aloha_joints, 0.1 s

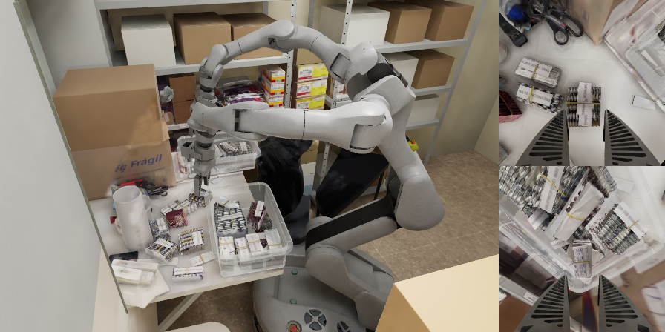R joints 65 -40 -138 -69 -21 39 39, 671 -341 176, 34 -10 -94, 28 96 0, 55. L joints -43 6 116 -58 -157 45 44, 568 -49 69, 15 -10 -98, -27 -96 6, 65. Camera 219 1010 932, 11 -82 -56, -99 -14 0
[-0.743, 0.096, 2.025, -1.005, -2.745, 0.792, 0.769, 0.54, 1.134, -0.699, -2.408, -1.206, -0.363, 0.679, 0.682, 0.46]

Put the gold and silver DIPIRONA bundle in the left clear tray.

[-0.737, 0.097, 2.026, -1.007, -2.731, 0.792, 0.759, 0.69, 1.134, -0.699, -2.408, -1.206, -0.363, 0.679, 0.682, 0.46]
